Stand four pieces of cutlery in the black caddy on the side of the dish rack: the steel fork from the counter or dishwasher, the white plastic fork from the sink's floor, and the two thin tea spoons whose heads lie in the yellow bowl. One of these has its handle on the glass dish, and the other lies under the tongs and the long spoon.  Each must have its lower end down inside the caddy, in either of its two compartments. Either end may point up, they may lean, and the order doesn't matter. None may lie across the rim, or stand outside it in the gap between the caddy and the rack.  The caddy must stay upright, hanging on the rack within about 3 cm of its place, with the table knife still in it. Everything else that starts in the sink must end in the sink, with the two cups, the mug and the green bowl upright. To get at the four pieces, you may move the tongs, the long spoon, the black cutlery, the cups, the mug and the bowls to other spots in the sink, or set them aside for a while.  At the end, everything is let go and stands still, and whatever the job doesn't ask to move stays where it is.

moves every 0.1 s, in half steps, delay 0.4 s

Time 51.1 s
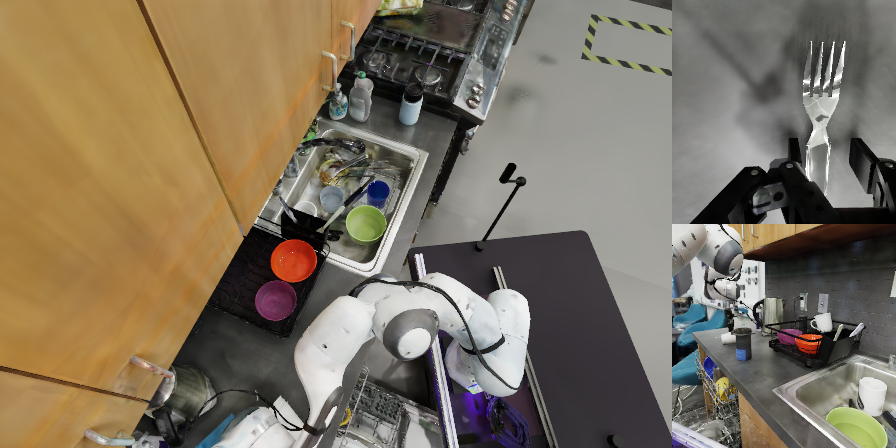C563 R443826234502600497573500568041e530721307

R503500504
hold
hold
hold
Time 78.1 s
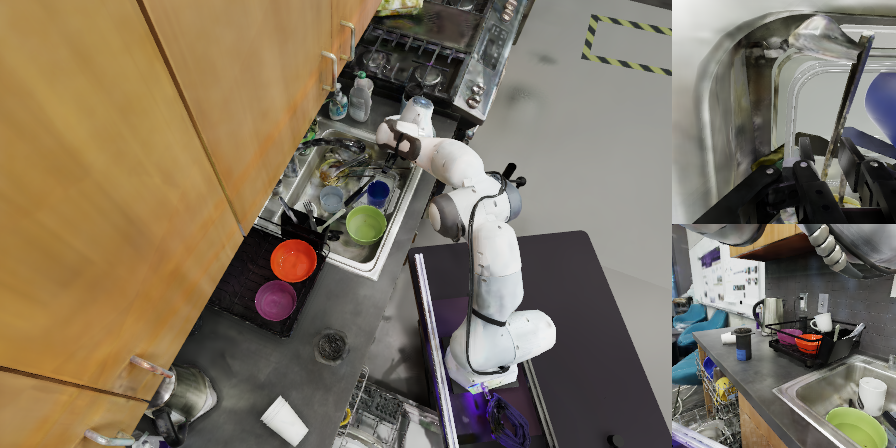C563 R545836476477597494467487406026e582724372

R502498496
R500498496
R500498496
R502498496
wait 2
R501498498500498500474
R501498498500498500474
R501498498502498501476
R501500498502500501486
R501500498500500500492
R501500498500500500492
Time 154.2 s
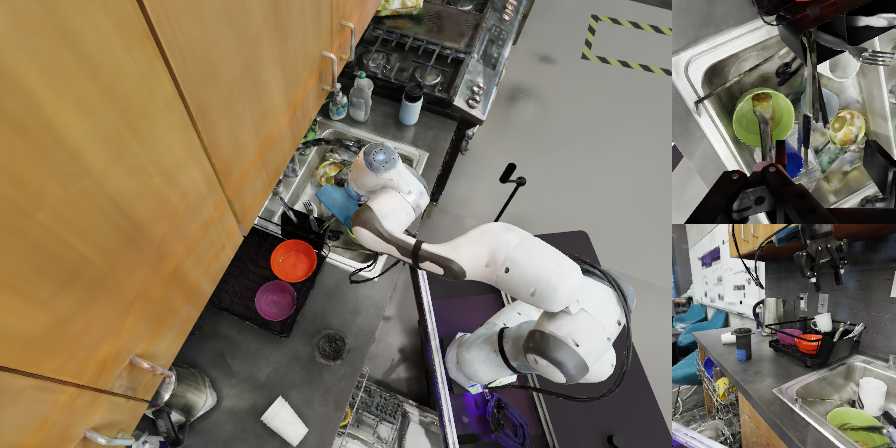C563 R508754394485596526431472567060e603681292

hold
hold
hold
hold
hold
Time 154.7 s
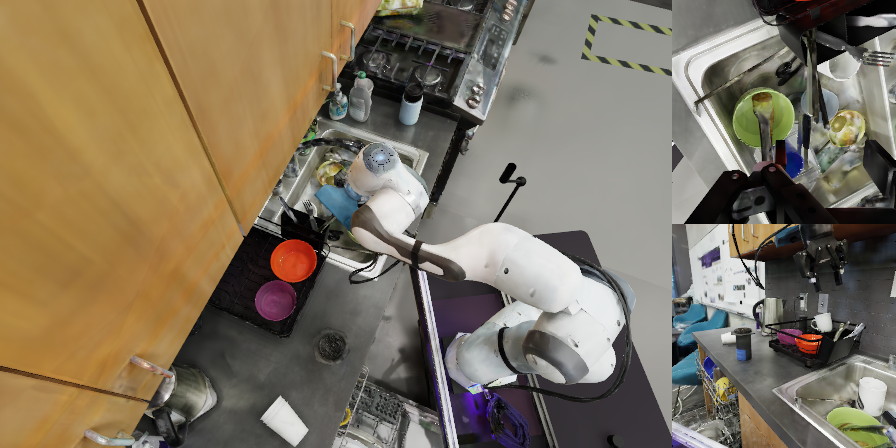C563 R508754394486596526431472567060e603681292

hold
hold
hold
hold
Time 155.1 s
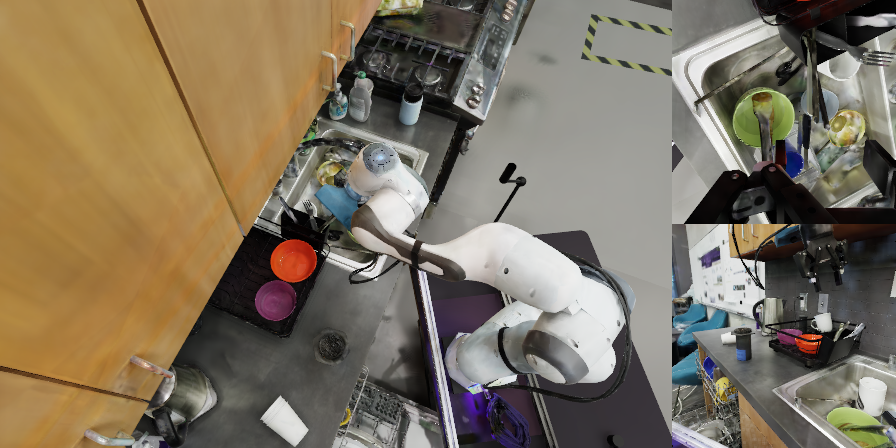C563 R508754394486596526431472567060e603681292

done
